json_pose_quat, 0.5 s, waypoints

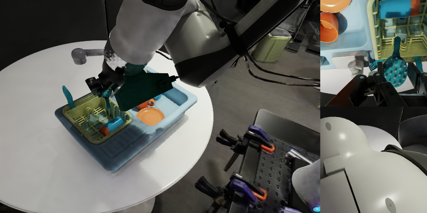R 626 126 180, 49 -12 -86, 32 95 5, 38. Camera 319 436 547, 29 -65 -70, -86 -49 10
{"arm": {"position": [0.626, 0.126, 0.180], "rotation": [0.263, 0.161, 0.951, -0.019], "gripper": 0.038}}

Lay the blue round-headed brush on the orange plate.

{"arm": {"position": [0.552, 0.082, 0.166], "rotation": [0.005, 0.227, 0.974, 0.011], "gripper": 0.000}}
